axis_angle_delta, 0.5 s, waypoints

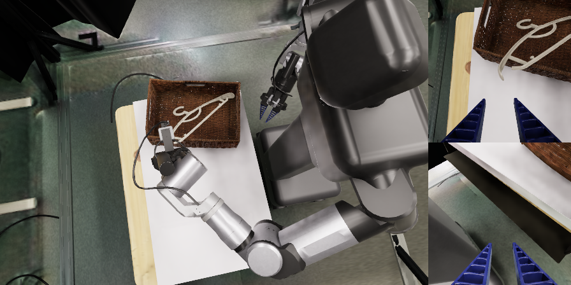R 56 -187 -17, 49 63 -61, 76 -65 -5, 29. L 468 -45 263, 17 -50 -85, -99 -8 -14, 39. Camera 356 169 1186, -4 -23 -97, -98 18 0

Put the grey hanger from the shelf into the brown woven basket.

right position: 0.0 0.0 0.0; gripper: 2.8
left position: 0.1 0.3 1.0; rotation: -0.25 -0.26 -0.93 0.4; gripper: 4.0
